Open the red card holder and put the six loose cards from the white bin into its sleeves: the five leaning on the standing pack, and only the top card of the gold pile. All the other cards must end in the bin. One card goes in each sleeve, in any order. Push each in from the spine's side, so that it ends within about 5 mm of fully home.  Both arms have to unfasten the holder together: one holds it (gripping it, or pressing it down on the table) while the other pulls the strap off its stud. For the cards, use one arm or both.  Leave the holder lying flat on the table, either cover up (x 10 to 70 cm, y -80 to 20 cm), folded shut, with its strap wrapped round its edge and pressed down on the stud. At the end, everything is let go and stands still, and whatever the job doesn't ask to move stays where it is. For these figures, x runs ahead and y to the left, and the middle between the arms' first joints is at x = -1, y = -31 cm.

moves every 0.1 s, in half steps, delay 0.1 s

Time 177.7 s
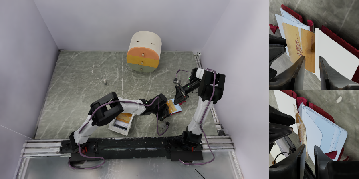C558 R573727365427563473558578522015 L562730355573568509435572477019

R498496498 L510510512
R498498498 L512510512
R498498498 L510510512
R498498498 L508506511503496496500
R498498498 L505506509
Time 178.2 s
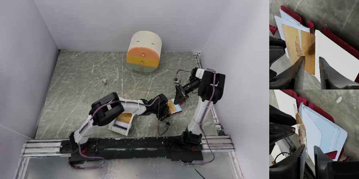C558 R573727365427562473558578522015 L563731356573568509435573477019

R498498498 L501504508
R499498496 L499504506
R500498498 L497504504
L498504502
L496504501
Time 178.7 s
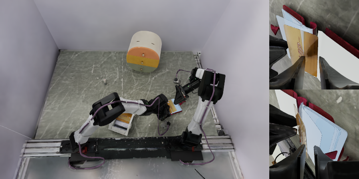C558 R573727365427562473558578522015 L564731356574567510437574477019

L496504501
L496504501
L496504499
L496504499
L498504500
L496504499
L498504500
L500502500
L504500503
L507500505
